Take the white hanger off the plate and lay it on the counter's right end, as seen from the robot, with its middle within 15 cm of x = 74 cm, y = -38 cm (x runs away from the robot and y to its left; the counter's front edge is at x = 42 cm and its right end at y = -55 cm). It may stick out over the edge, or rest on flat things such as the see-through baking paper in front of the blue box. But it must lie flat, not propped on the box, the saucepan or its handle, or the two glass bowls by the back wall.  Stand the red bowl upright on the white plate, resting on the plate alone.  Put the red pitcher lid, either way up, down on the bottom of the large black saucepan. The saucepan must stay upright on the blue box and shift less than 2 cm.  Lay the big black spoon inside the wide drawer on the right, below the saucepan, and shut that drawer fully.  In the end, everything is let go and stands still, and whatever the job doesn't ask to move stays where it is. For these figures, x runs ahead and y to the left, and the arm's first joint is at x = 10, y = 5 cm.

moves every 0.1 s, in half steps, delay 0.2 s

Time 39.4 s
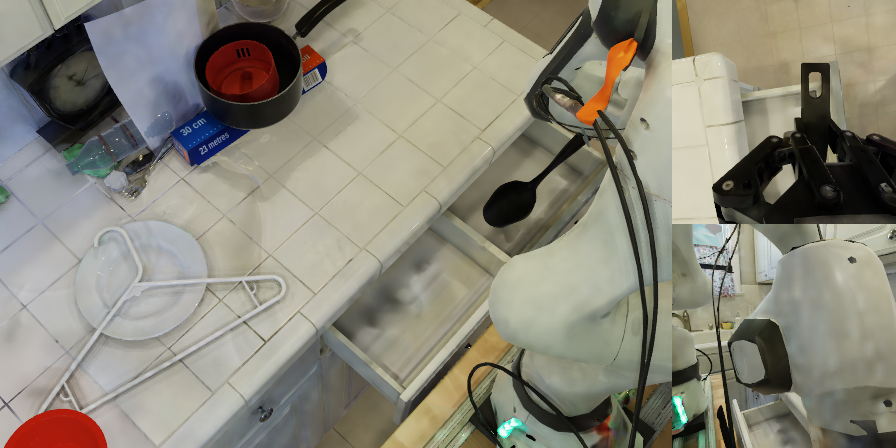C561 R619762447515594531563515423028e584613368

R513502513
R511496509
R511494507
R512494505
R510496505
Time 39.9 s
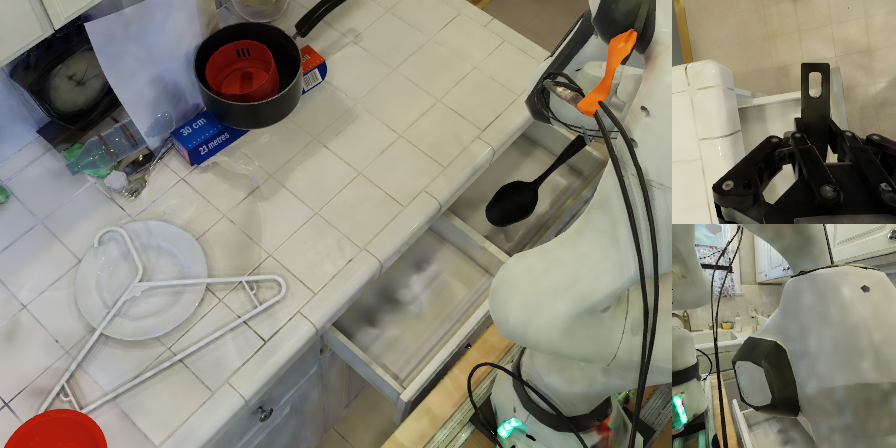C561 R621764449516594531562515423028e586616371

R506498503
hold
hold
hold
hold
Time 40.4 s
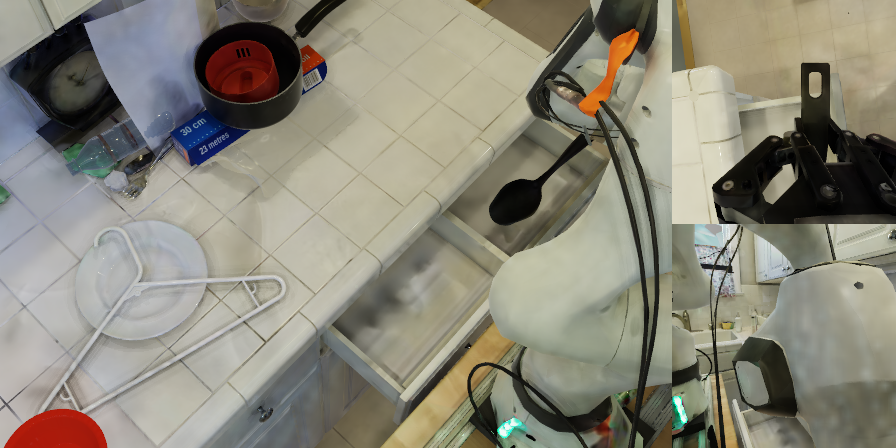C561 R622763450516593533563515424028e586616371

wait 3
R498524502498512500490
R496546504496524498490
R491580509494540495490
R486608515493552493490
R478620520494556497490
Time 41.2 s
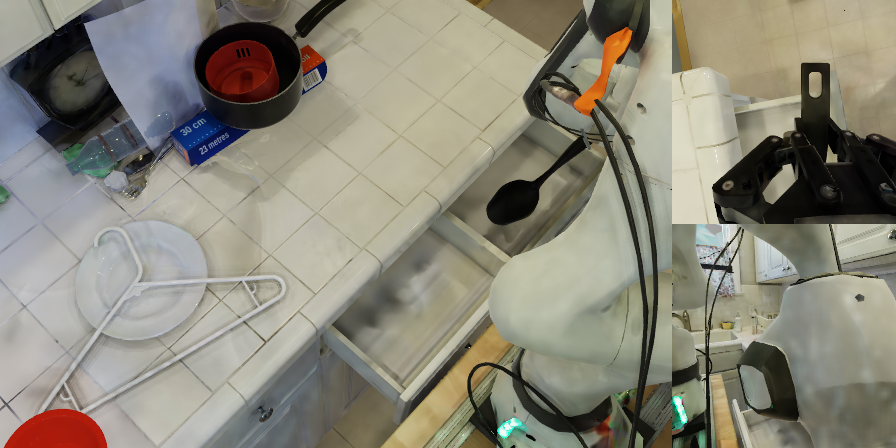C561 R622767449519594529556514419028e582620376

R476624521496558500490
R470608517503550512490
R464588512510542521490
R463566508517534530490
R463548506520530534490
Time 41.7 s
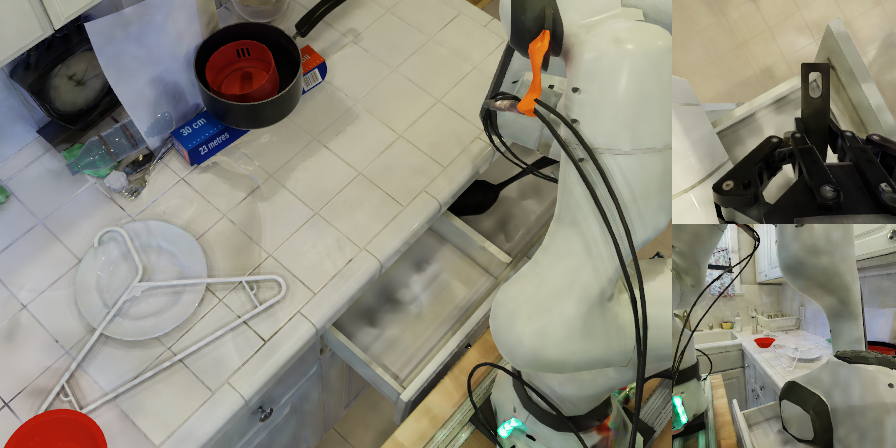C561 R613789450523595521529514405028e575634389

R469542505514528534490
R472542503510528533490
R472548501503528530490
R470554501497528528490
R470558499493528525490
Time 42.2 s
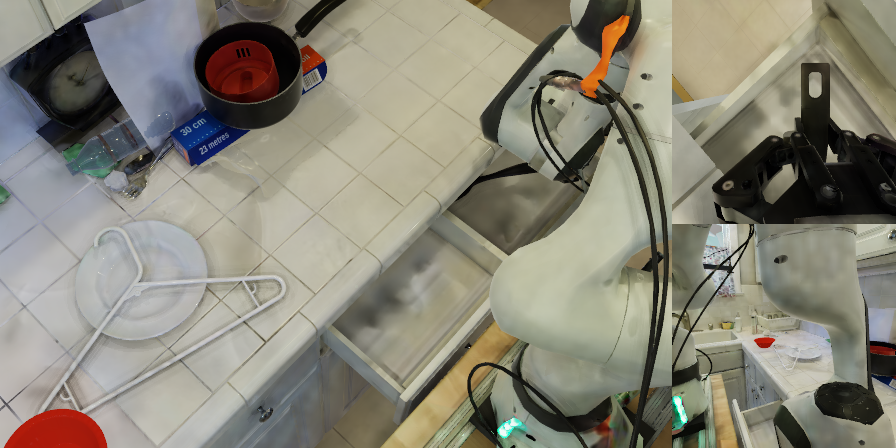C561 R607799449507597525508525403028e592641391

R470560499491528525490
R474554499491526523490
R478548498492524521490
R486532498492516515490
R490518499495510512490
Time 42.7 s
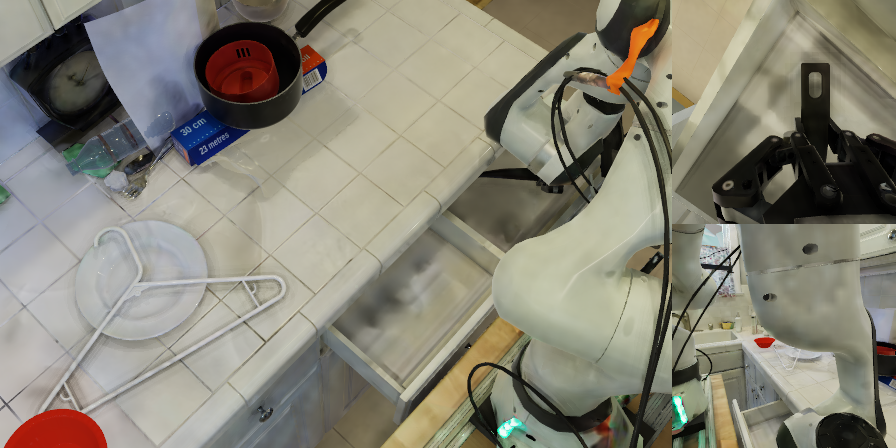C561 R604808448498598521489521403028e600648392

R492508501495506508490
R490502501497504506490
R490500499498504504490
R490500497
R492500495
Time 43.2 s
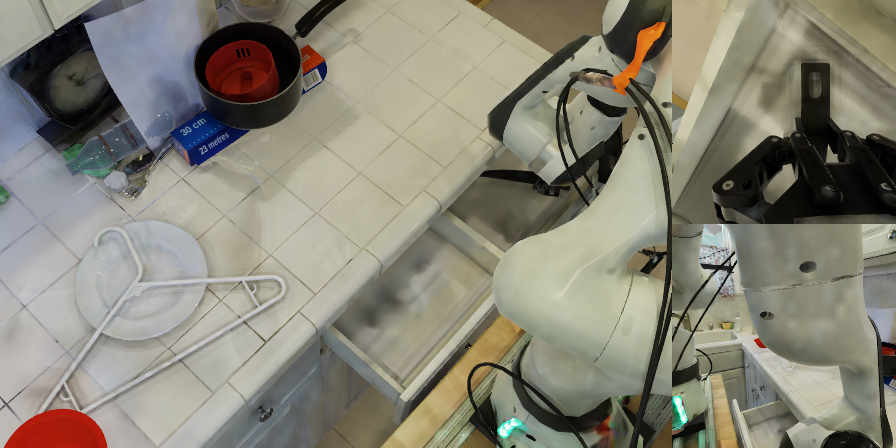C561 R603810449495598520485520403028e602650393

R496500496
hold
hold
hold
hold
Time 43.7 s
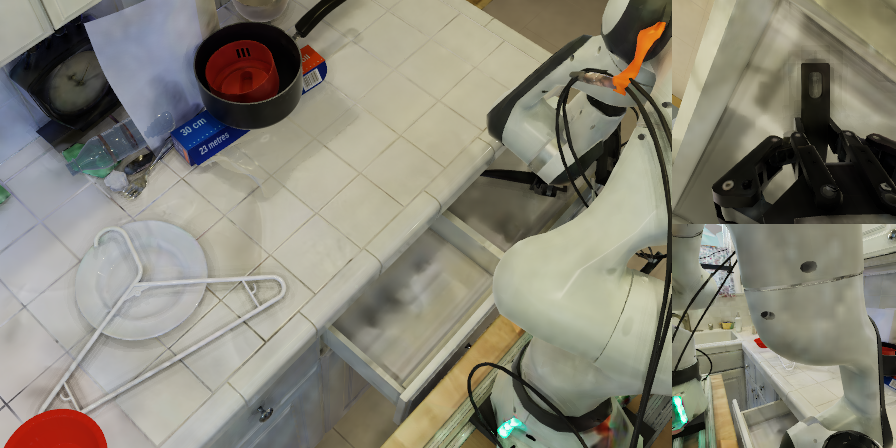C561 R602811448494598520483518403028e602650393

R502498498
R504498496
R504498496
R504498496498498500516
R502498496498498500516
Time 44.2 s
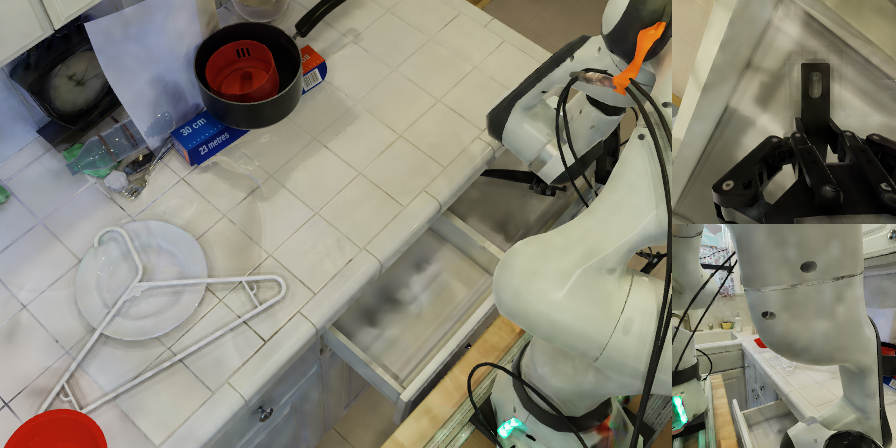C561 R602811448494598520484519403028e602650393

R502496498500500500516
R500496500500500500509
R500472500
R500452498
R498412484501510492500
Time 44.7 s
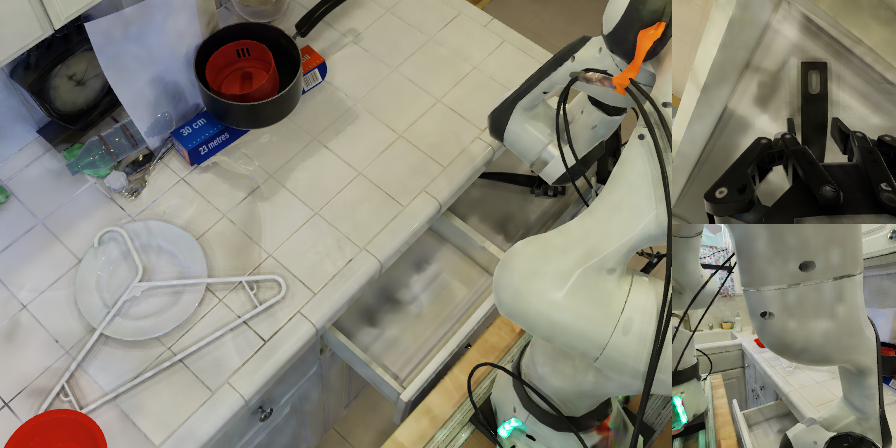C561 R602810448494598519484518403044e601648392

R493382467500522484500
R488368446501534474500
R479362435501544468500
R475378437503542468500
R478396443505536470500
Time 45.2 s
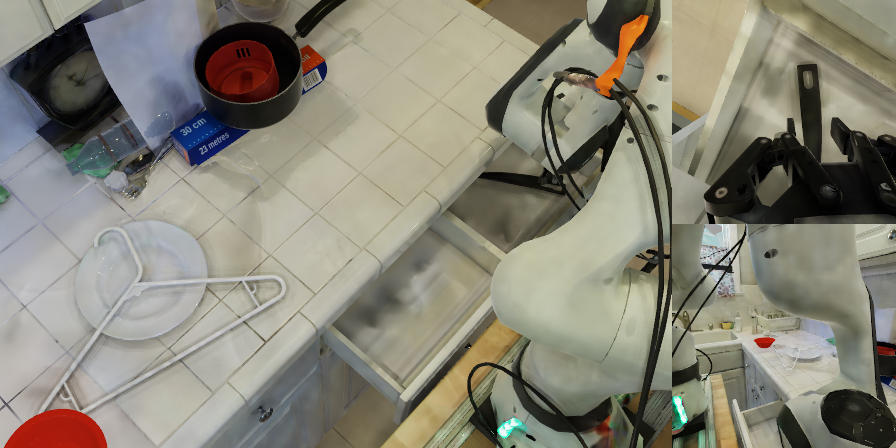C561 R603795445505598519472520406044e588637388

R487422454505528476500
R500442462504524480500
R507460469502518486500
R509470475501516488500
R508476481501512492500
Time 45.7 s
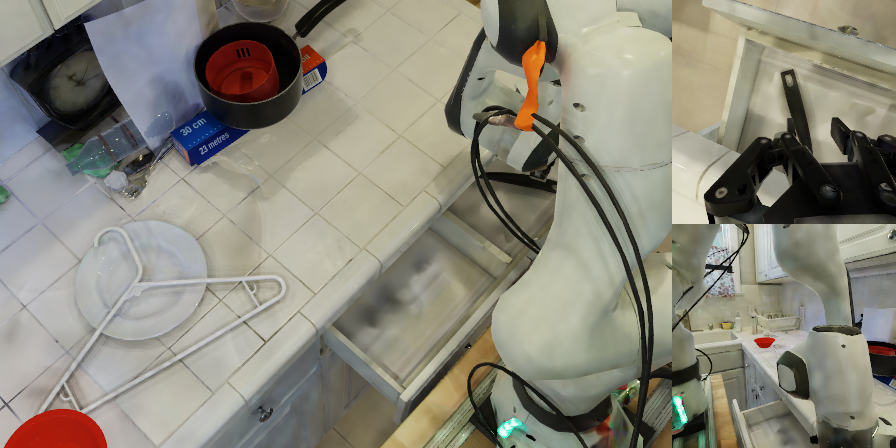C561 R599780438523596518459526413044e561626382

R504478484503510492500
R501480488503508494500
R501482490503508494500
R501486492502504496500
R500490496
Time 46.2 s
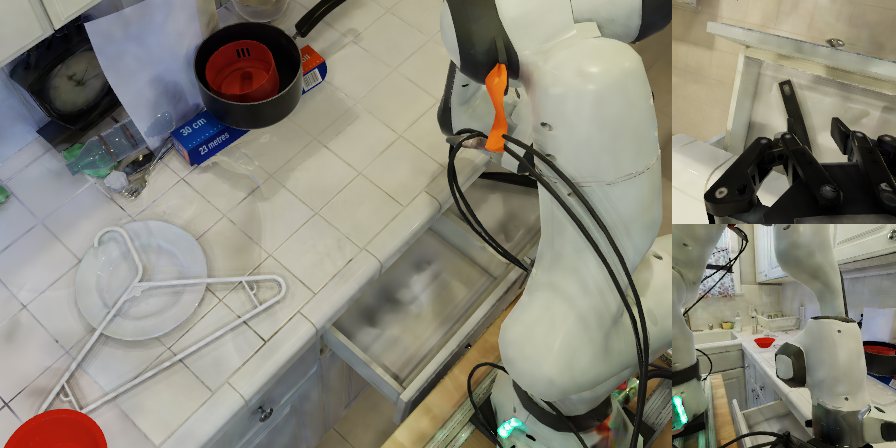C561 R600777435528595517455528415044e552625378

R502494496
R504494498
R504492498
R504494500
R502494502
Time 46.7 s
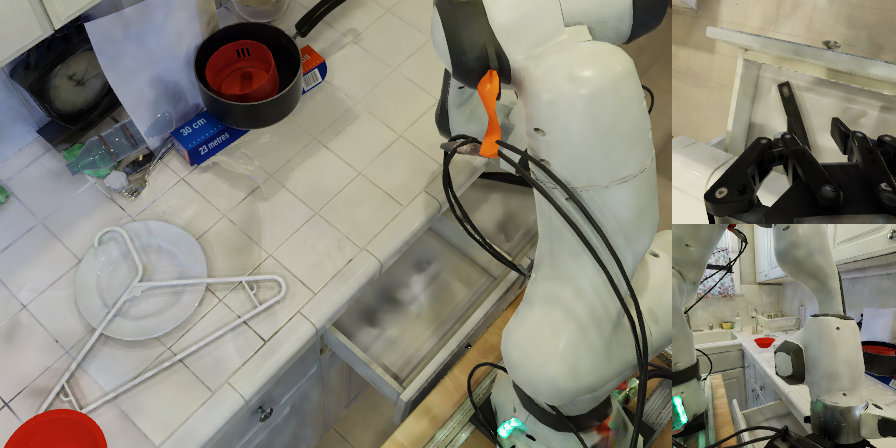C561 R600776435528594517454529416044e550625377

R502494502
R502494502
R502496500
hold
hold
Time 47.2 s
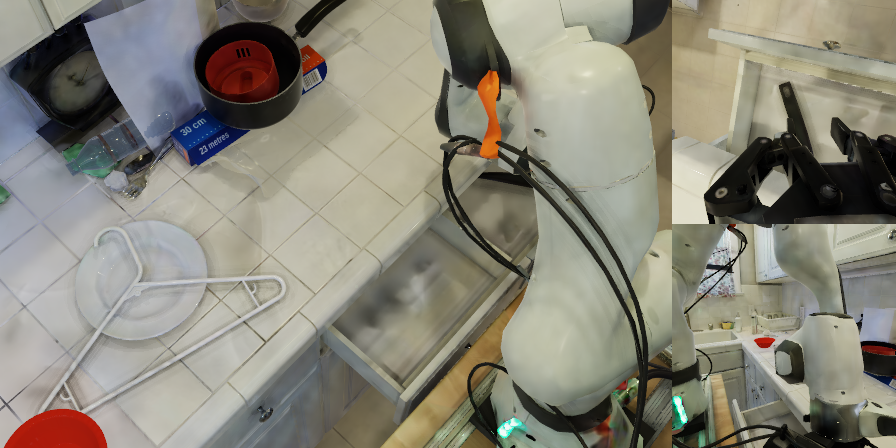C561 R600776435529594518454530416044e550624377

hold
hold
hold
R516502486494504503468
R530502469489506505468
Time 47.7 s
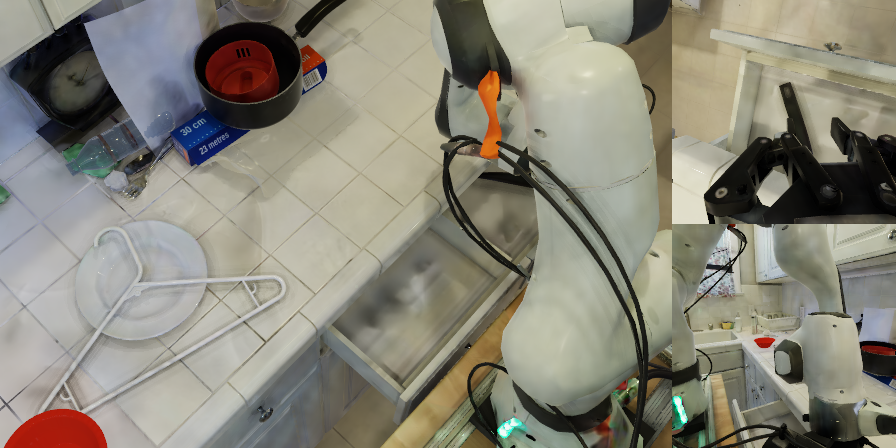C561 R600775435529594518455530416044e551624377

R559504438479512512472
R580506414472516517481
R598506396466518520490
R605504387463520522500
R595516400467518525500
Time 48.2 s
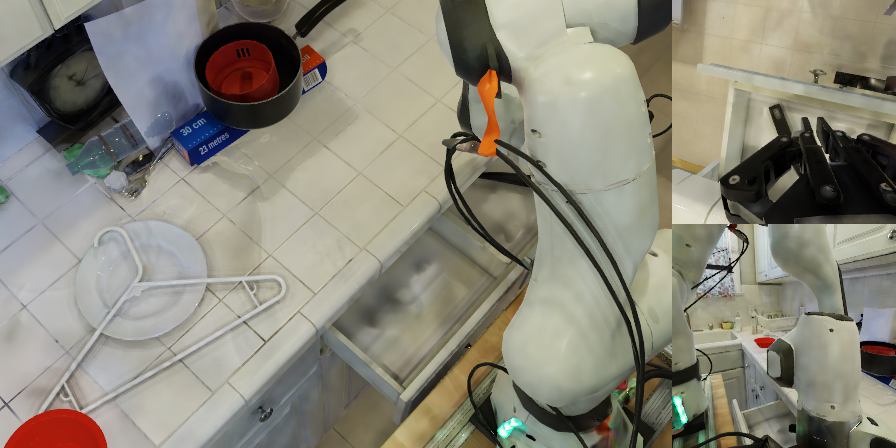C561 R611776424525597504447518417012e554623377

R584528414473514525500
R562560448483510526500
R549588477491508527500
R532620505499506530500
R522646518503504530500
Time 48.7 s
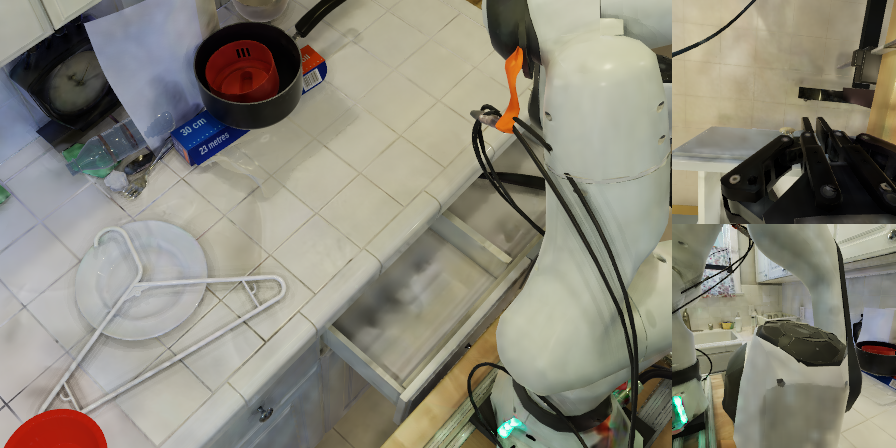C561 R626781407510599488439497421012e567625381

R515654526505504529500
R511654527505504527500e626616564
R494628536504502521500e591600550
R477602544504502517500
R467568547503502510500
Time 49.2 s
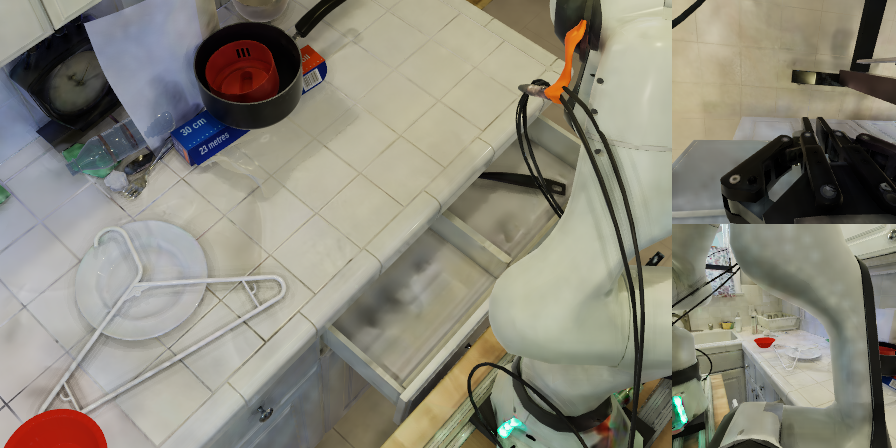C561 R629801409494599492438490422012e585635389

R461546546503502508500
R461532540503504506500
R464526534503506506500
R455524541507508513500
R440522556512510517500
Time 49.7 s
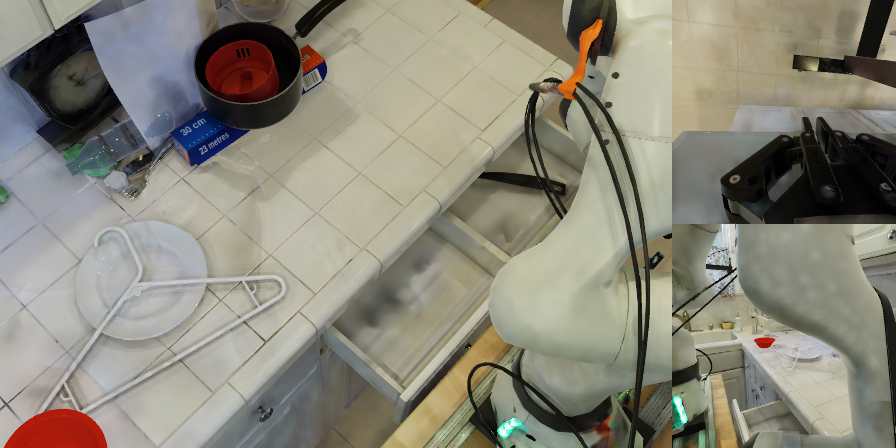C561 R624806416490599495439490421012e590641392

R413520579519512526500
R393518597527512533500
R380514610530514535500
R375510615532514538500
R377508615532514538500
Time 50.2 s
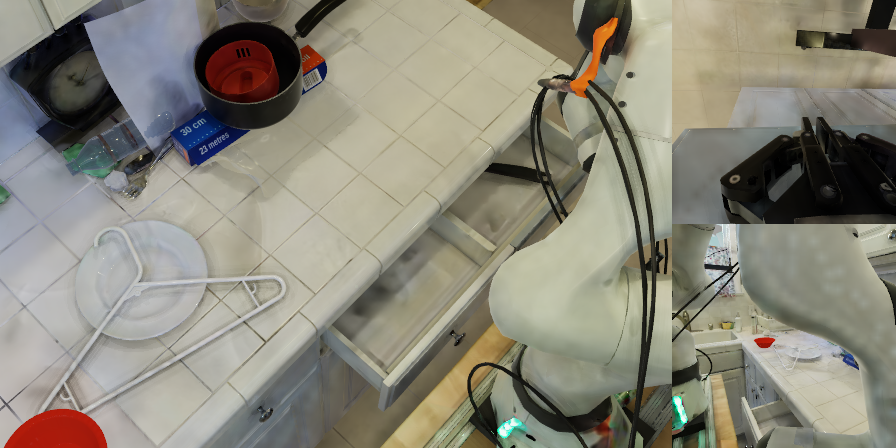C561 R614807425480598506435492424012e594641391

R381508612530512537500e563538497
R397510597525510533500e552540502
R410512585519508528500
R430516569512506521500
R442518556508504515500
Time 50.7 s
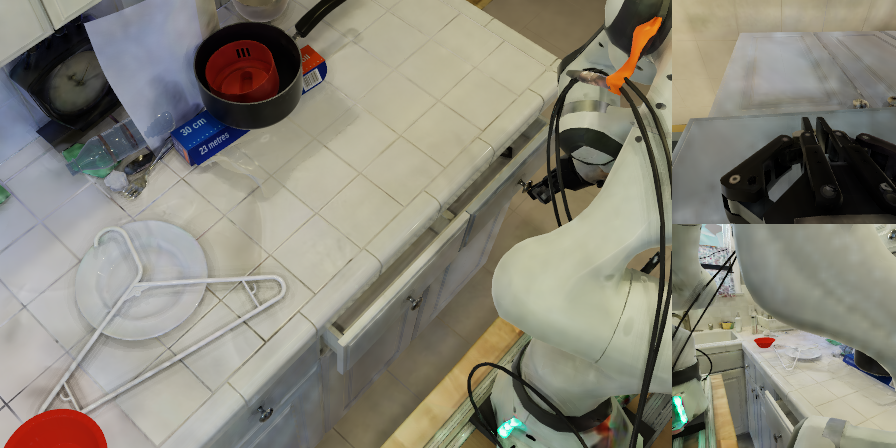C561 R596806441466591523432493427012e600643390

R450520549505504513500
R455520543503504510500
R464520536501502508500
R470520531501504508500
R475520525501504508500
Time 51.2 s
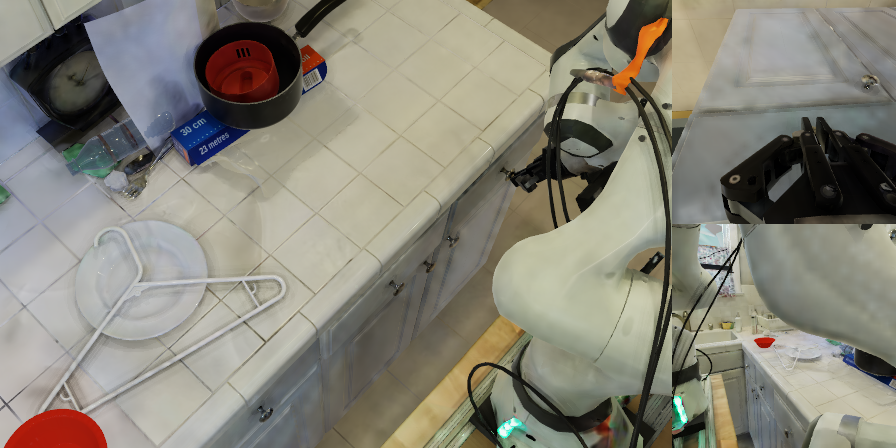C561 R591805447463589526432493427012e601644390

R478520522499504508500
R478520522499506508500
R478520522499506508500
R478518520499504508500
R482514514499504506500
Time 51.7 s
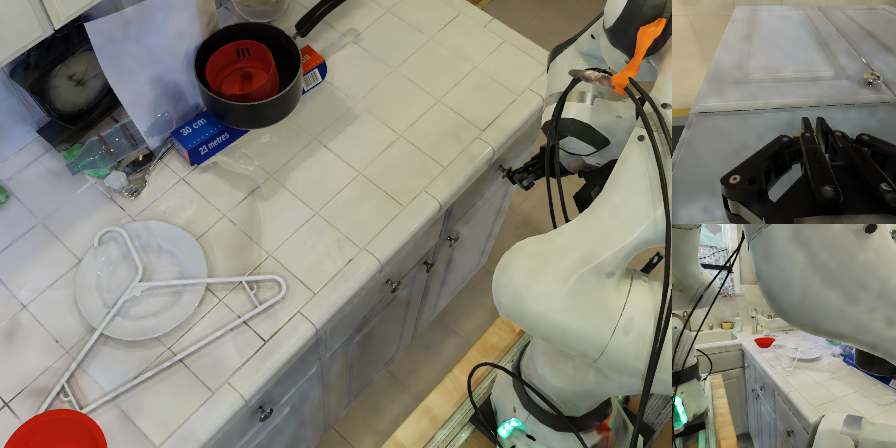C561 R590806448463589526432493427012e601646391

R485508512
R485502512
R485498512
R487494513
R493488513
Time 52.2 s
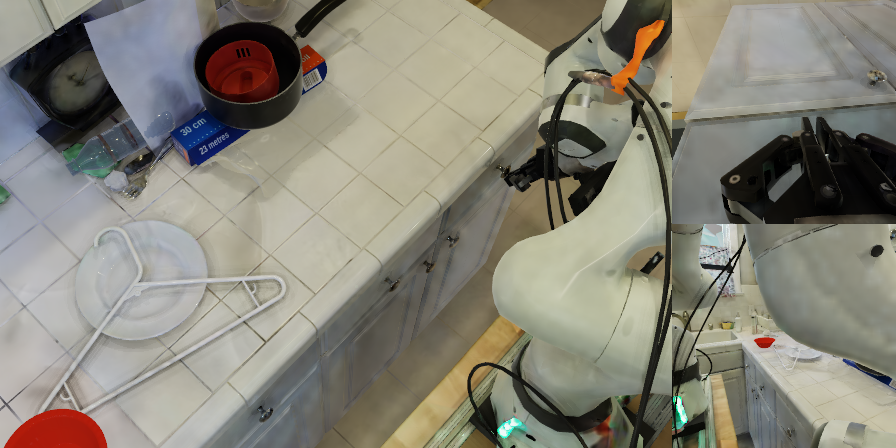C561 R588809448462589526431491428012e601648392

R497486512
R497486512
R497486512
R497486512
R497486512
R497486512
R510488499504500502532
R524488486504500502532
R531478473502500500529
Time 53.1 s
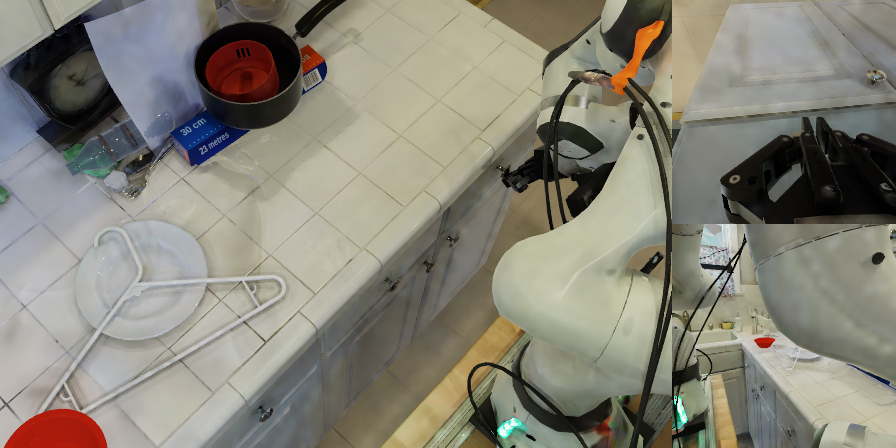C561 R588810448461588526431491428016e602649392

R541470458500498498520
R540438444497498494512
R533406433493496491500
R523362418489494487500
R514328409486496484500
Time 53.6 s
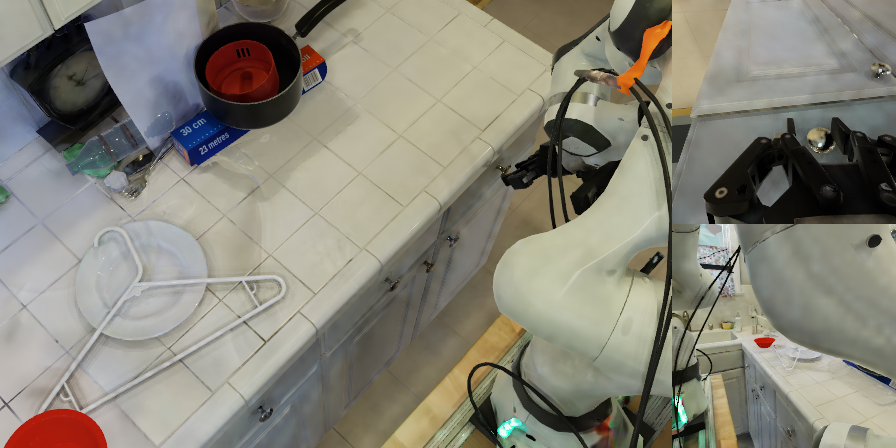C561 R590805450460587528430491429044e601643389

R494308403484496482500
R475302401482496480500
R446312402482496478500
R426328405482498476500
R405354407484500476500
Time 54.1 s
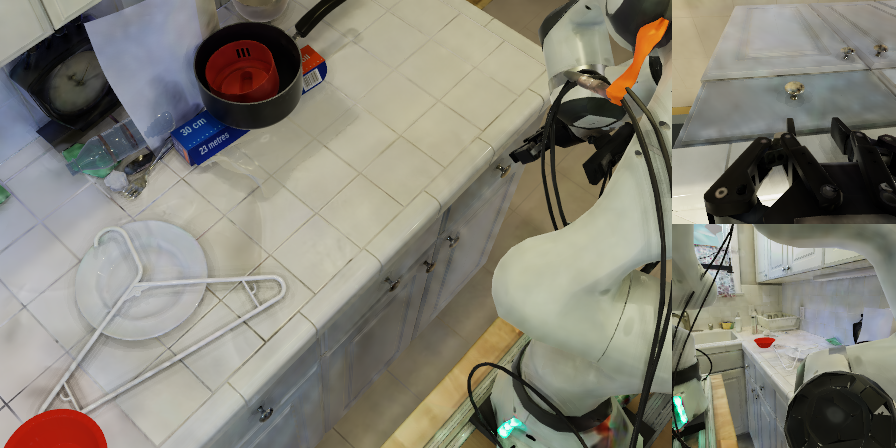C561 R585776446466591522431492428044e592624378

R500500500500500500500
R500500500
R514512500
R523518488
R540528480
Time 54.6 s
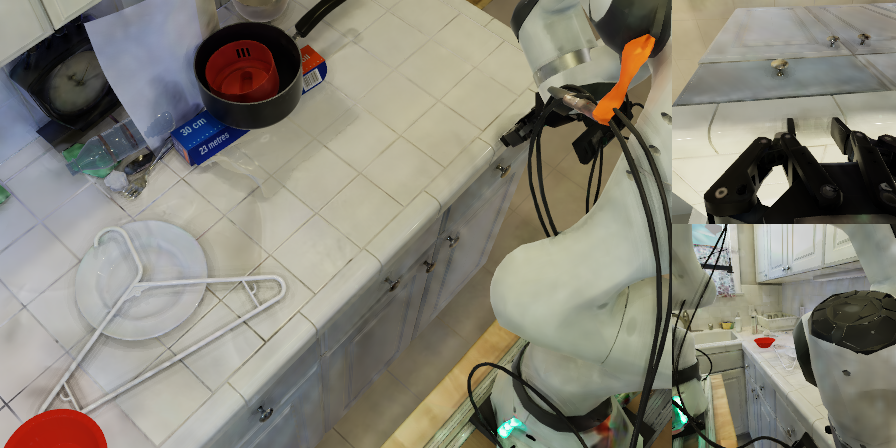C561 R580768448468592523431493428044e585616371

R549532471
R547528473
R541528470
R542530466497500494500e511508507
R549532459495502493500
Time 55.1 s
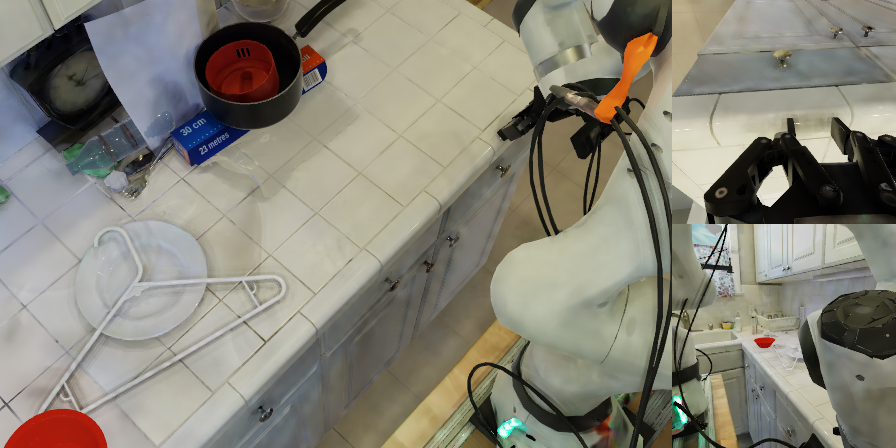C561 R579768451466591524431493428044e586617372

R546528461497500494500
R544528461497500494500
R544528461497500494500
R540506462495500491500
R534486463493500491500
R516454462489500487500
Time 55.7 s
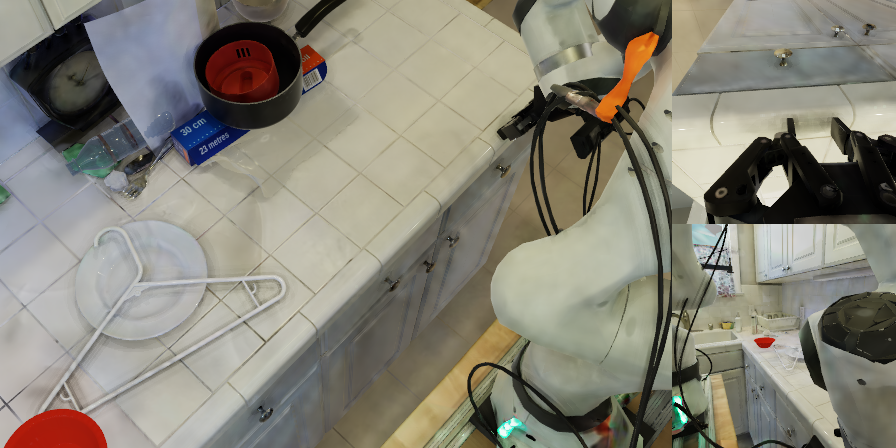C561 R581768450466591524431493428044e585616371

R494422461487500487500
R457412455489502487500
R427410448491504487500
R397430432492506485500
R380448421490508483500
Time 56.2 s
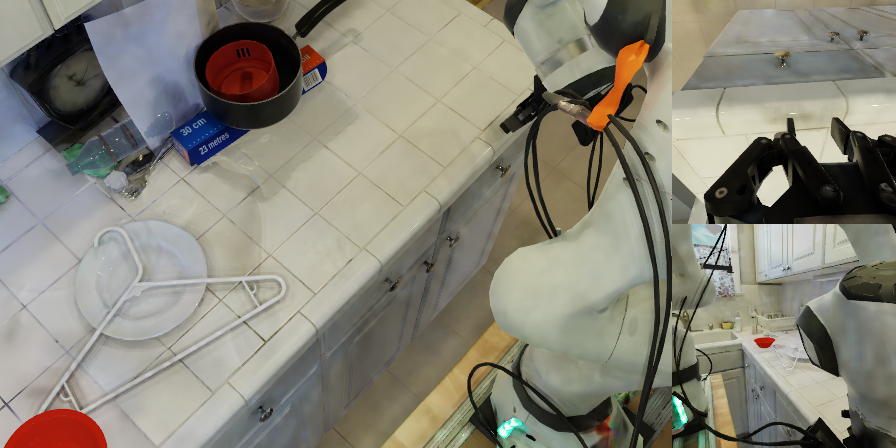C561 R577761450471594519430493429044e580613367

R374462418492510481500
R374468420492510479500
R379468427494510481500
R387468431496510481500
R392470434498510484500
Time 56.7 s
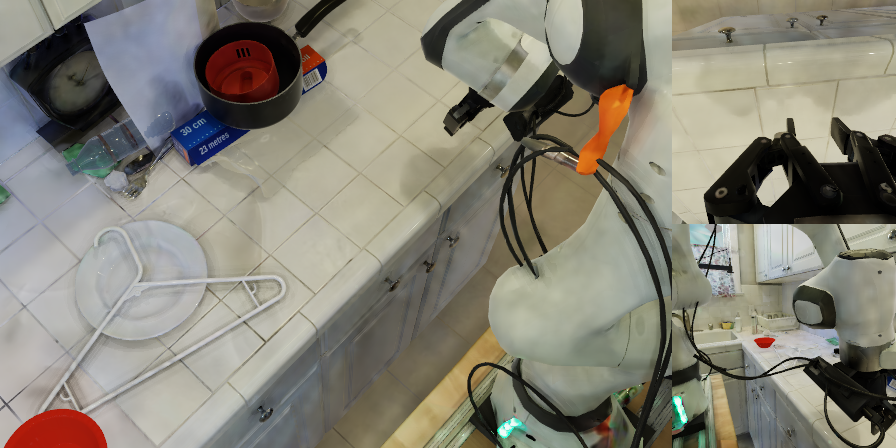C561 R548755440479597513428494431044e569607357

R396472434500510486500
R395474432499512488500
R393474432499512488500
R387476427501512488500
R383476425499514490500
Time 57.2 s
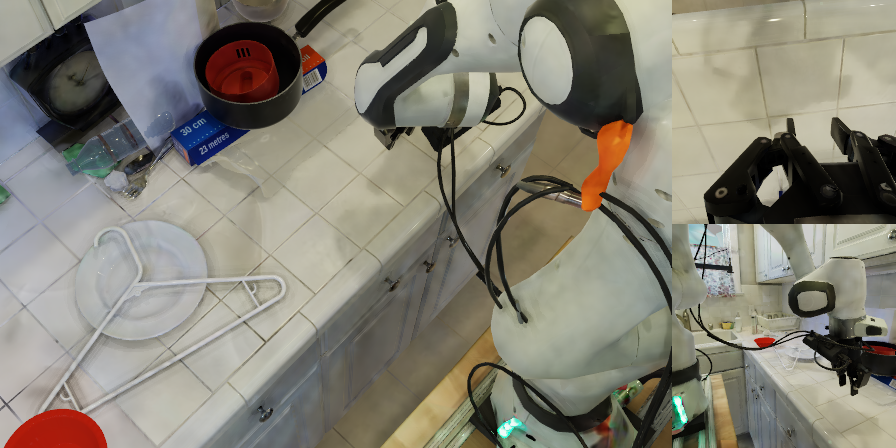C561 R521751431486598511424497435044e562605352

R380478421499514492500
R378478420499514492500
R376480420501514492500
R374484418501514494500
R375490414500514496500
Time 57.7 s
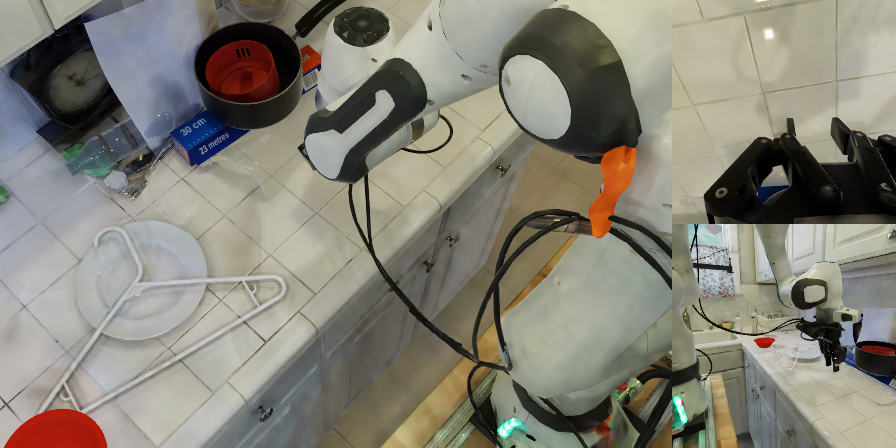C561 R494749416491599511420499440044e555605348

R375496414500514496500
R375502414500514496500
R373504414502514496500
R372506416502514496500
R370508418502514498500
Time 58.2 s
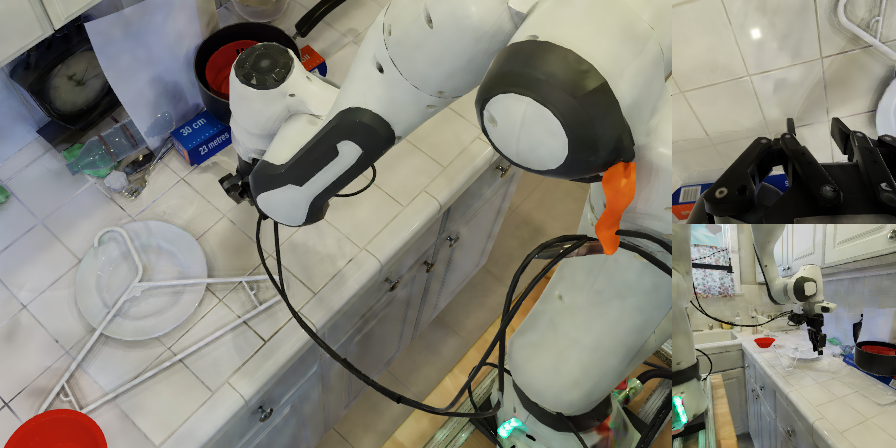C561 R467746398491599512416499446044e548607346

R372508422504514498500
R373510424504514496500
R388524438504512496500
R400534453504510496500
R424546474504506496500
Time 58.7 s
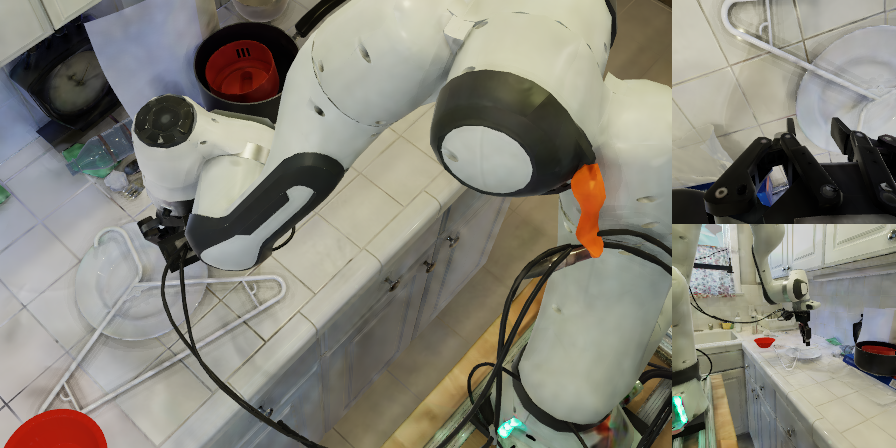C561 R441746379491599513412498452044e536612346

R443552492505504494500
R463546506505504494500
R477538512507504495500
R490522515507502495500
R500510514507502495500
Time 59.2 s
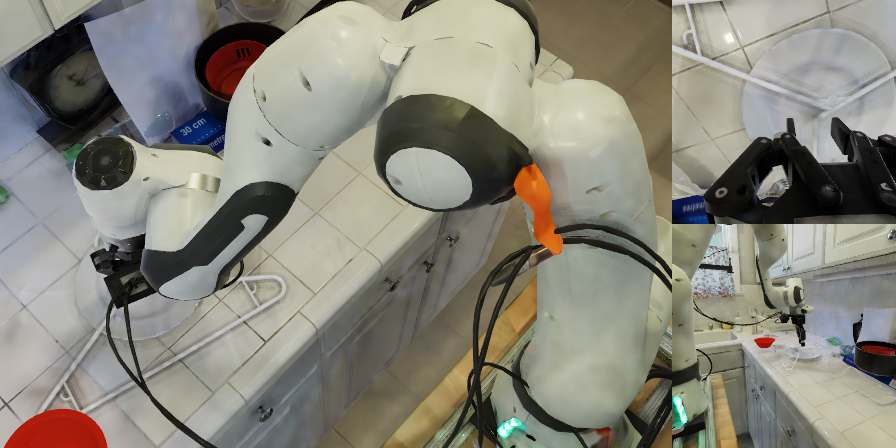C561 R428754373491599512411497454044e526619347

R506502515507502495500
R510498515506502497500
R513498513506500497500
R515500512507500495500
R513500509506500497500
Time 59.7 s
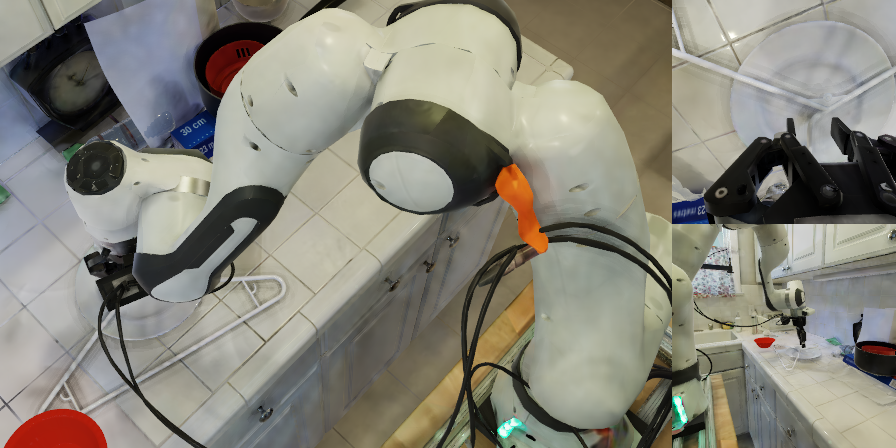C561 R426755374491599513411498454044e524621348

R510498505
R506496503
R506494501
R506494501
R506494501
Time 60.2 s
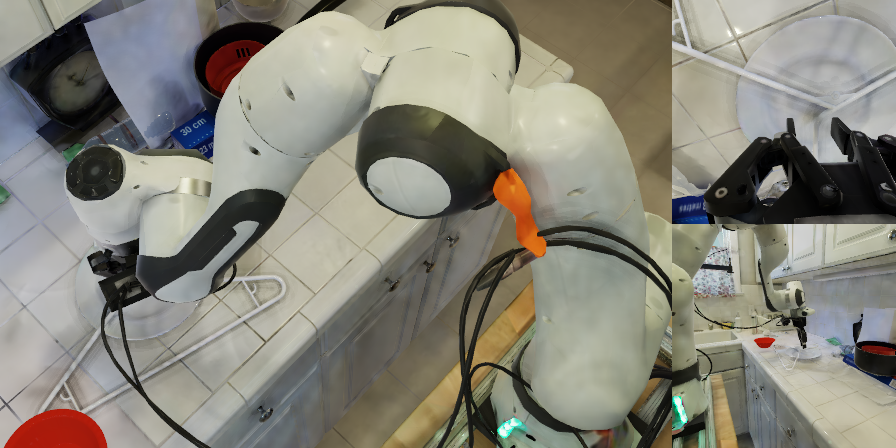C561 R427756375493599515411501454044e523621347

R506496499
R506496499
R506498497
R506500497
R504500496
hold
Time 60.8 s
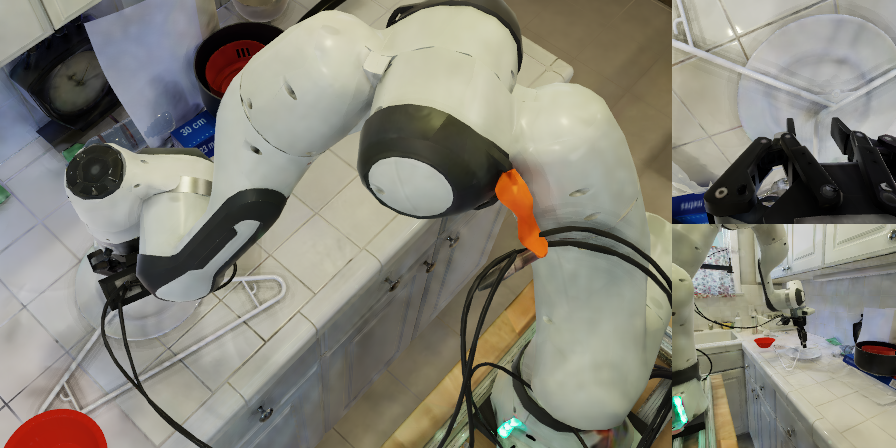C561 R427755375493599515411501454044e524621347

hold
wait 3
R480502514
R461504528502500504500
R452518537501500506500
R447536541501500506500
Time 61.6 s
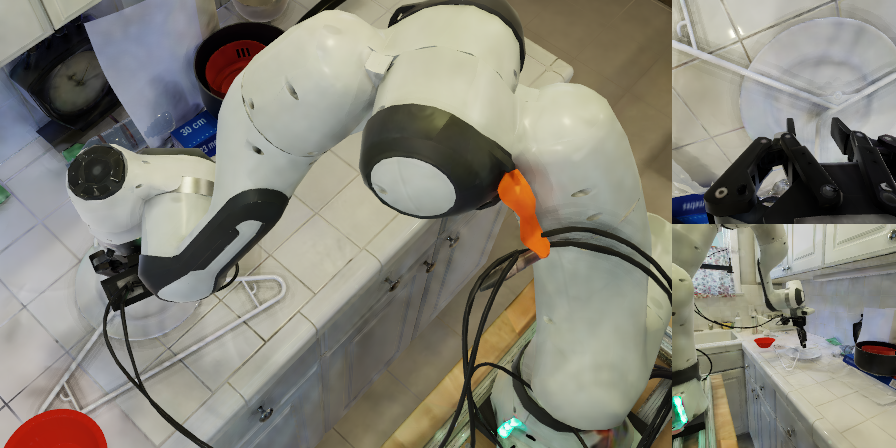C561 R427755375493598516411501455044e523621347

R452554533
R459566524
R464554514
R469540511
R471524509
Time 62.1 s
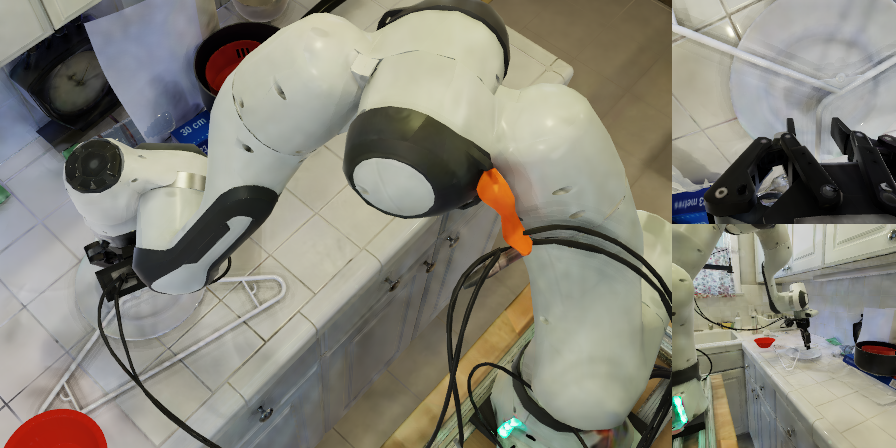C561 R424760380492598516410500455044e521624349

R473514509
R475512509
R477512508
R479514506
R485514504
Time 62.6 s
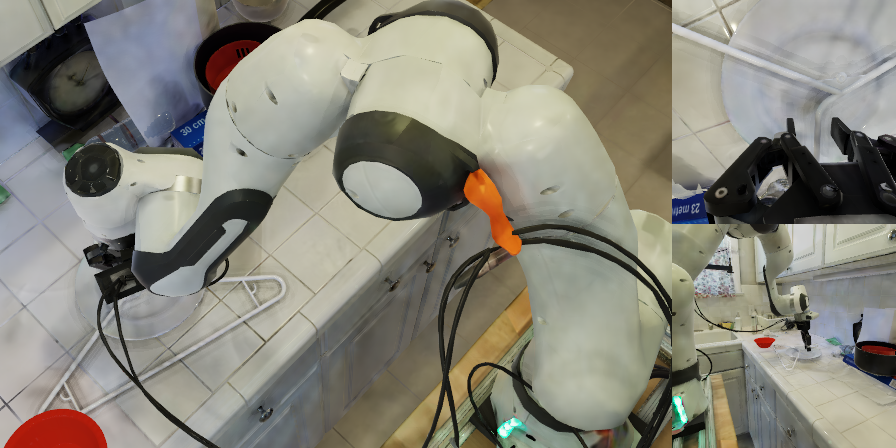C561 R422761380491598516411499455044e519627350

R492510503
R496504502
hold
R502494500
R504494498
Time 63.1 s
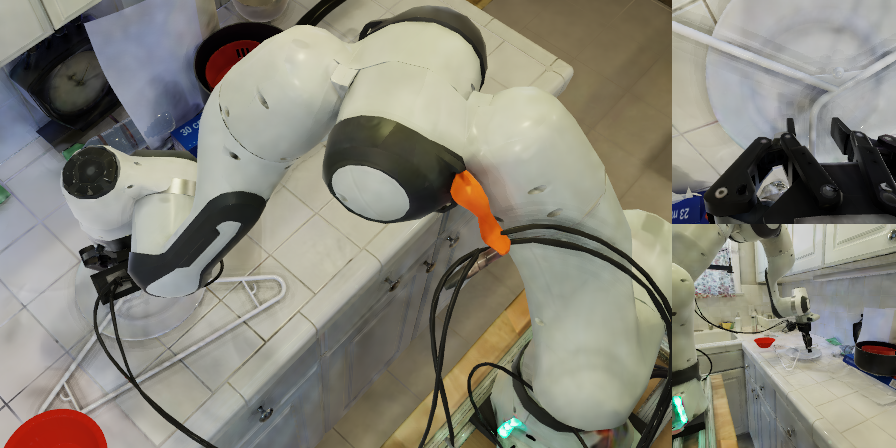C561 R420763381490598516411498455044e517629350

R504496498
R504496498
R506496499
R506496499
R506496499
R506496499
R506496499500500500460
R506496499500500500460
R506496499500500500460
R506496499500500500469
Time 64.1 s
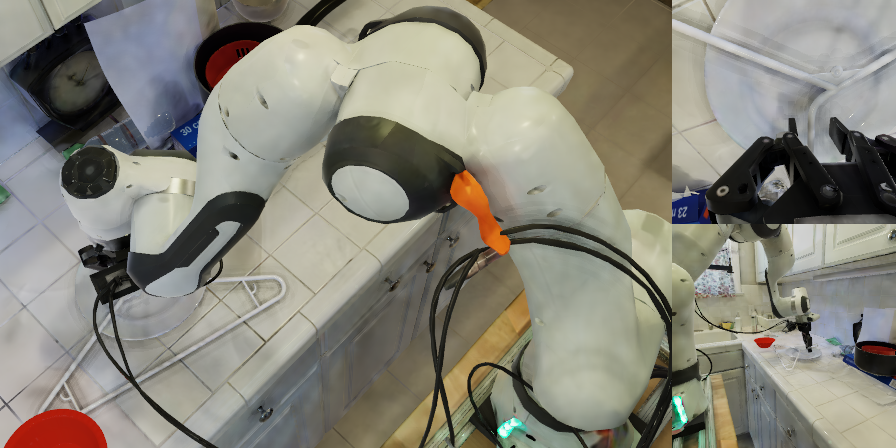C561 R420763381490598516411498454032e517629350

R504498498500500500478
R504498500500500500487
R499488510500500500493
R496478520500500500493
R494464540500500500493
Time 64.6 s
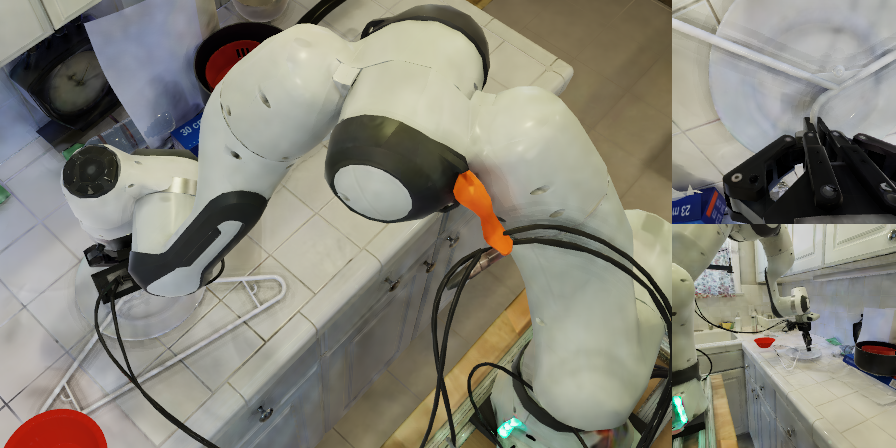C561 R421762381490598517411499454008e518628350

R494456558
R507434561
R516418556
R522414541496502498493
R523416525494502497493
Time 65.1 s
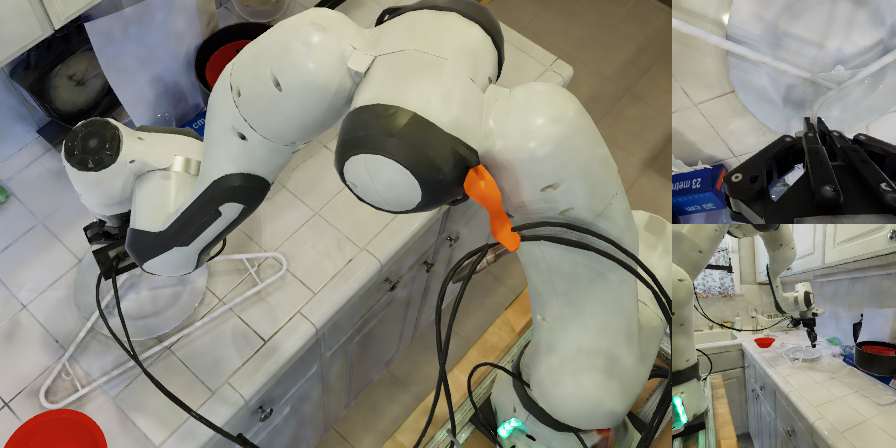C561 R421754391489598519411499454008e521625351

R519444506494502497493
R515472494492502497493
R509492487492502497493
R503504486492500497493
R501506488494500497493
